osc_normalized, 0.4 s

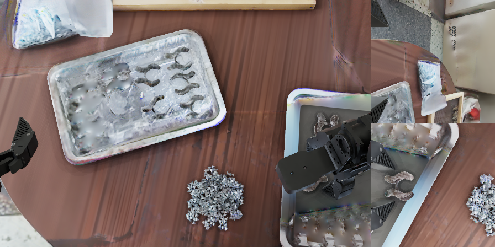R 281 -302 15, 0 0 -100, 99 12 0, 53. L 481 219 129, 79 -16 -59, -17 -98 3, 108. Camera 136 -10 945, 30 -8 -95, -26 -96 0

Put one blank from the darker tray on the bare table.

[-0.004, -0.002, 0.001, -0.001, 0.003, 0.010, 0.79, 0.000, 0.000, 0.000, 0.000, 0.000, 0.000, -1.00]
